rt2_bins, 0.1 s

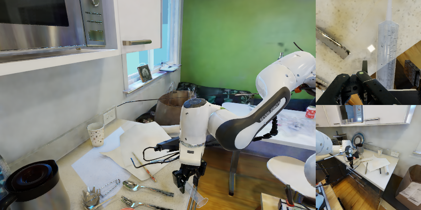R 446 12 23, 0 -1 -100, -57 -82 1, 60. Camera 331 530 556, 40 -84 -36, -91 -42 0

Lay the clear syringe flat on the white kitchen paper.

0 128 128 127 127 128 128 80
